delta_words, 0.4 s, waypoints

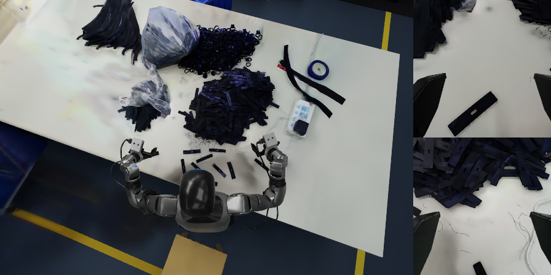R 249 978 309, -31 64 70, 93 5 37, 82. L -303 1003 297, 32 64 70, 93 -8 -35, 82. Camera 1133, -1 95 32, 100 1 0

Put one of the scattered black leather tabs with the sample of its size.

L right 40 tipnear 4 cw 12 tipleft 3 close 34
